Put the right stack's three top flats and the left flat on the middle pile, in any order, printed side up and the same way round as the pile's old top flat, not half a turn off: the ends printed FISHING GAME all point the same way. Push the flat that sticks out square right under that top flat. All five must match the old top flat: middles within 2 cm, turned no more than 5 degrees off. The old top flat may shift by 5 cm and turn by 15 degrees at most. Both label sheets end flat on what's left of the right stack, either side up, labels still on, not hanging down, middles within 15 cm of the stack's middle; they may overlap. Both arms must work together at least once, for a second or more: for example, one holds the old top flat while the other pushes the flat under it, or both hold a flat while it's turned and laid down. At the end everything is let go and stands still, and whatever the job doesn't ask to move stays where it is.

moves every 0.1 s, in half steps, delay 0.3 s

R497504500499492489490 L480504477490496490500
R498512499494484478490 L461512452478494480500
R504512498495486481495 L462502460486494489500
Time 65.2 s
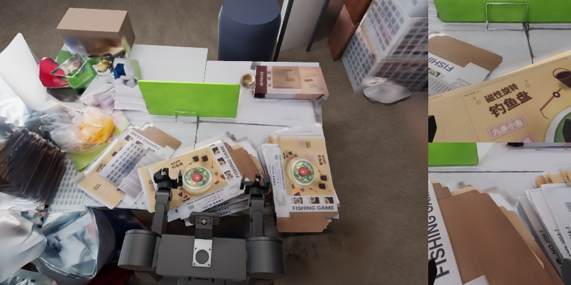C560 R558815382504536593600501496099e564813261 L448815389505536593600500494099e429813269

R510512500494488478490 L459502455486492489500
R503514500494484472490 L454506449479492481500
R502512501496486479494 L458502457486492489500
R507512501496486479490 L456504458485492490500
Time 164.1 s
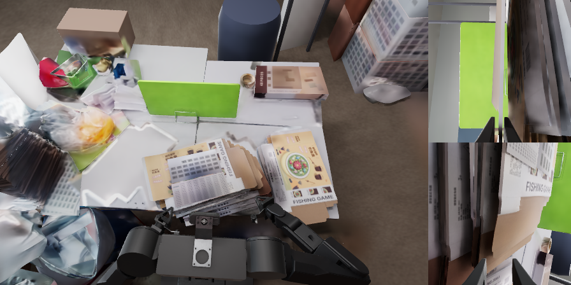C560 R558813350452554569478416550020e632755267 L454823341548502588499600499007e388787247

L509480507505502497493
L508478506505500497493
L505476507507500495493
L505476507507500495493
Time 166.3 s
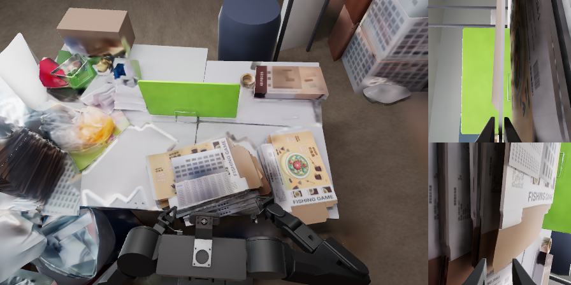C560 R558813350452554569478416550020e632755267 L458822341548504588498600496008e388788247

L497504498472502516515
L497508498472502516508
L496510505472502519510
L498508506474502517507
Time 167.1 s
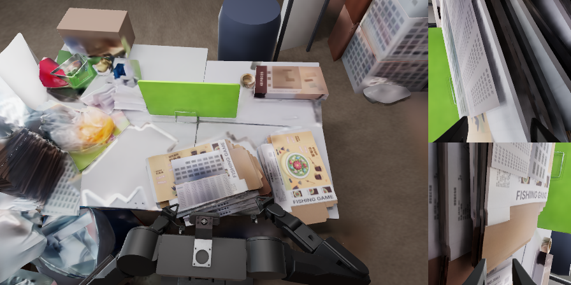C560 R558813350452554569478416550020e632755267 L459825341542548577478588457048e383786254

L453488443495498506500
L454470449493494505500
L446480453495484496500
L432504454496474492500
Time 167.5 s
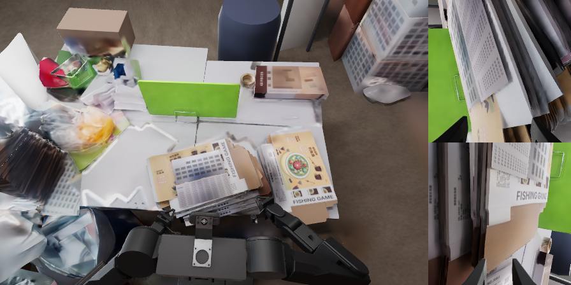C560 R558813350452554569478416550020e632755267 L454821332543546578479589459049e377776247

L439532458491478498500
L435544457490478500500
L426542458491472495500
L432544457488476499500
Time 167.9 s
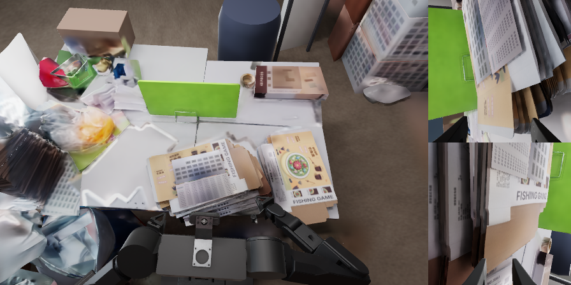C560 R558813350452554569478416550020e632755267 L446813325537542583490591459049e374765238

L433552453488476499500
L428548456492470494500
L436554455488476499500
L439564452487476497510
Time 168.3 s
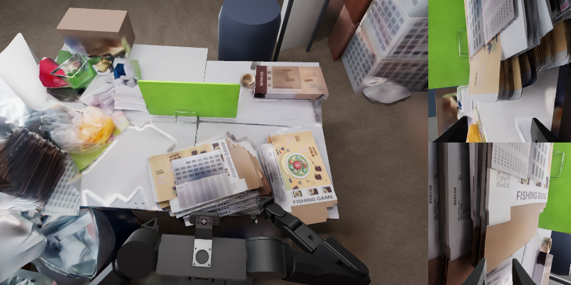C560 R558813350452554569478416550020e632755267 L436814321526539588503591459049e376759229

L433562455492472494510
L437566454488476499506
L441578452486478499522
L442576457491476495521
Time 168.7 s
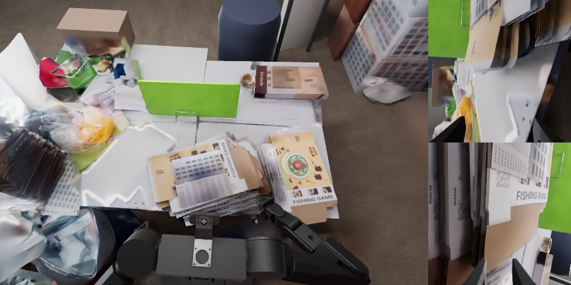C560 R558813350452554569478416550020e632755267 L426818317513536592517591462055e381758222

L442586454491474495513
L457568464490484500500
L465558473490488500521
L468550475491488498521
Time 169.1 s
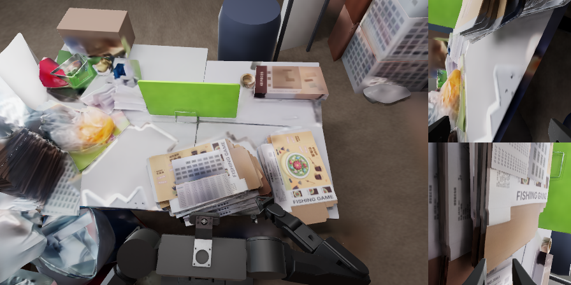C560 R558813350452554569478416550020e632755267 L417828311500538593530588464077e386761217

L469556471493488499513
L472550471493490499500
L474548472490492500500
L478540476492494501500
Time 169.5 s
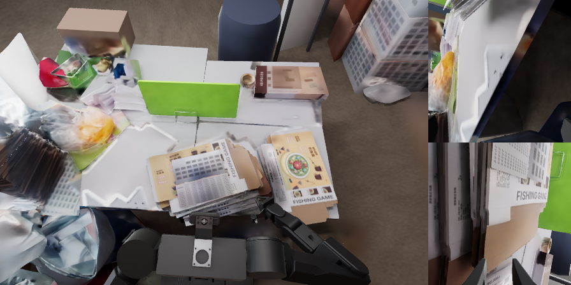C560 R558813350452554569478416550020e632755267 L412835309493538592535587466097e390764215

L479536478492494501500
L482536478492494501500
L482534478492496501500
L482534478493494499500
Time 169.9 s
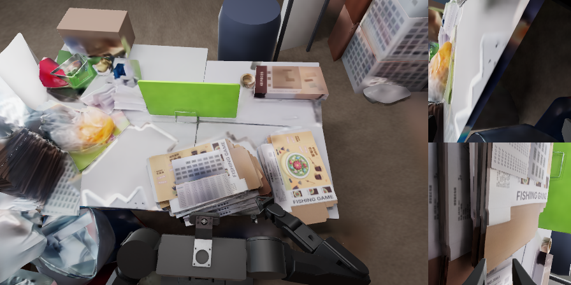C560 R558813350452554569478416550020e632755267 L410839307489539592539586468098e393767215

L483530476493496502500
L486526479493498502500
L489522481493500502500
L489520481493498502500
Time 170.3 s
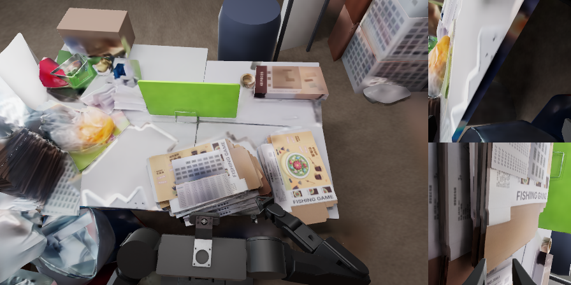C560 R558813350452554569478416550020e632755267 L408841306487539591541586469098e394768215

L488522483490498503500
L489522481490500503500
L491514488
L492508491
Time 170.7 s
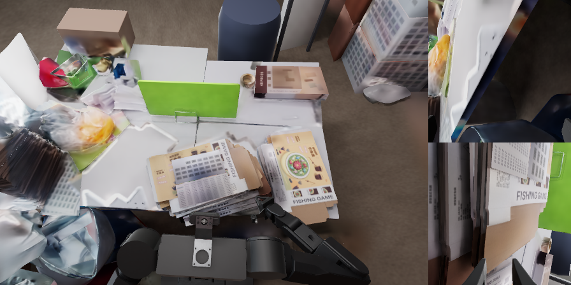C560 R558813350452554569478416550020e632755267 L408842306487539591541586470098e394768215

L497504495
L498502496
hold
hold
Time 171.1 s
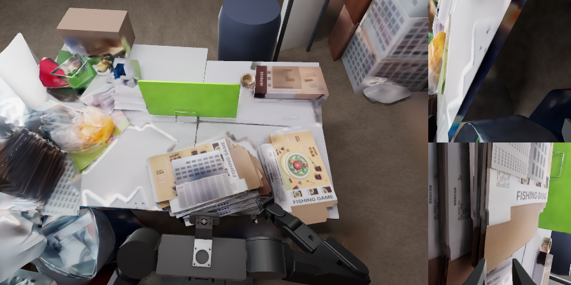C560 R558813350452554569478416550020e632755267 L407844305486541590540585468098e394768215

R473504512498502499500
R446510524496504499500
R416500533501502508500
R404500529499500512494
R410504524495500509494
R413498531498500509500
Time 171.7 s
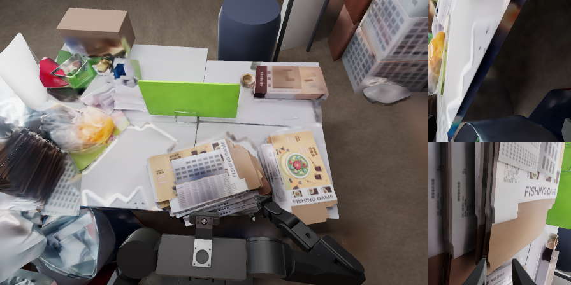C560 R556815353457558569476419553020e630761270 L407844305486541590540585467098e394768215

R414504529497500508500
R414506529495502506500
R417508529495502506500
R414508529497500508495
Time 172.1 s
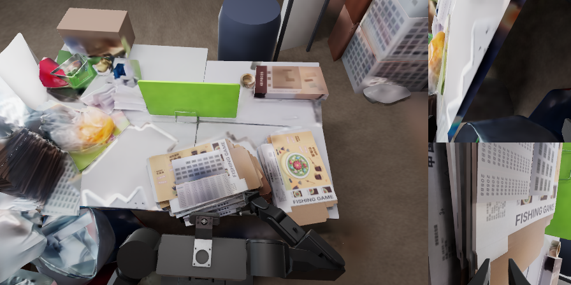C560 R544816358457558569479419555014e622774276 L407844305486541590540585467098e394768215

R417510532495502506495
R418510530493502505500
R415508530495500506500
R417510529496502505500
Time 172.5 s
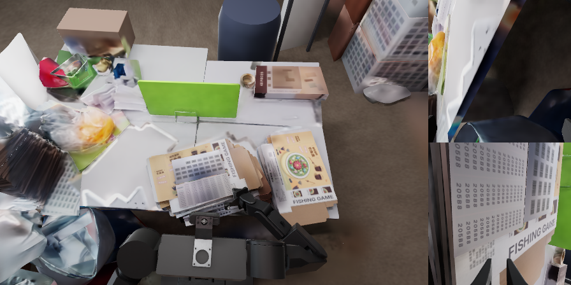C560 R529819364458560568482421559009e610787286 L407844305486541590540585467098e394768215

R419512528495502503500
R415510528493500505500
R417508532495502503500
R419508528495502503500
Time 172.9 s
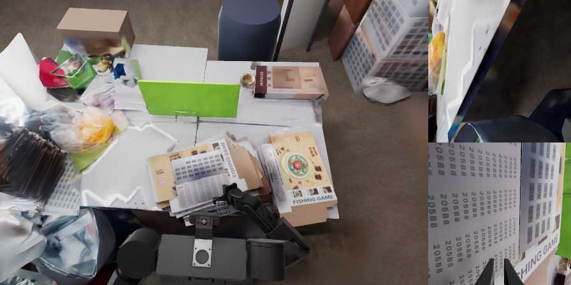C560 R518821370459562567484423562007e600794293 L407844305486541590540585467098e394768215

R434524517496500505493
R453538509498498503493
R477542500
R484532495
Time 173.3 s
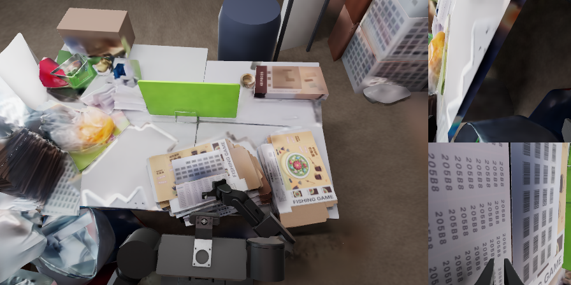C560 R505823375460564566487425565007e586800301 L407844305486541590540585467098e394768215

R487520490
R491522485
R502522471
R511520460
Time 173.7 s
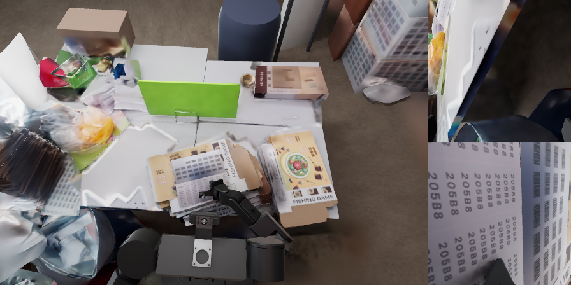C560 R501828377459563566488425565000e583801303 L407844305486541590540585467098e394768215

R526520441
R542520434495498496500
R541520441495500496500
R535518451495500496500
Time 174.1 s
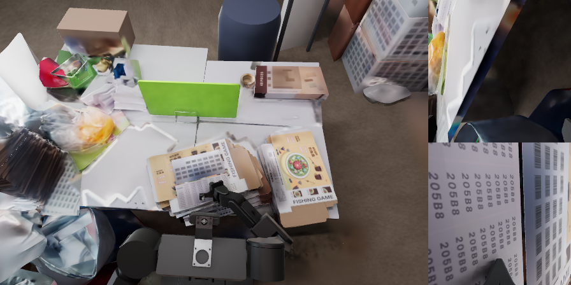C560 R500828376458562566490424564000e584801301 L407844305486541590540585467098e394768215

R521498466495498496500
R515476474495498496500
R504452472511500499500
R493430469529502502500
